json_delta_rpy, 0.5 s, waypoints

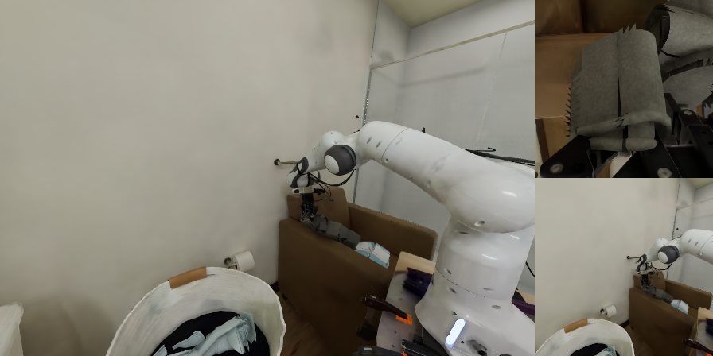R 587 -399 -41, -20 -2 -98, -95 24 19, 23. Camera 111 537 446, 65 -73 -22, -74 -67 1

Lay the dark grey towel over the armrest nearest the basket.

{"arm": {"position": {"x": -63.2, "y": 10.3, "z": 90.0}, "rotation": {"roll": 3.3, "pitch": 2.5, "yaw": -6.4}, "grip": 0.00}}
